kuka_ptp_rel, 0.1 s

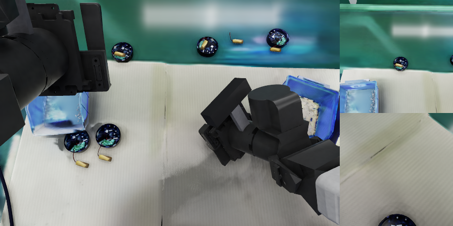R joints 23 87 37 -1 -16 -19, 289 -42 16, 45 49 -75, 74 -68 0, 53. L joints 1 73 71 -40 -1 0, 340 207 226, 75 2 -67, 3 -100 0, 74. Camera 156 68 537, 35 0 -94, 0 -100 0

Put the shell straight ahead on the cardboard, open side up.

R: PTP_REL {A1 -0.01, A2 0.05, A3 0.05, A4 -0.04, A5 -0.03, A6 -0.05}
R: GRIP(44.3)
